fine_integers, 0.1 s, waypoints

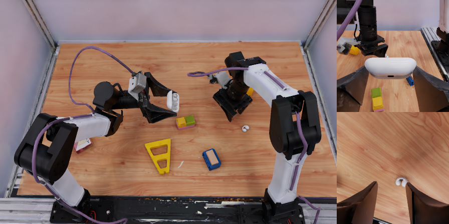R 344 -210 65, 5 13 -99, 67 -74 -6, 48. L 284 11 235, 0 -99 14, -100 1 2, 68. Camera -160 -5 943, 50 3 -86, 2 -100 -3
34382,-20989,6498,-28383,-10793,-1383,4773,28431,1129,23492,11129,-10961,12543,6848

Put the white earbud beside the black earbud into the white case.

32057,-25327,4875,-29334,-12262,2167,4786,28388,1158,23534,11120,-10968,12580,2753
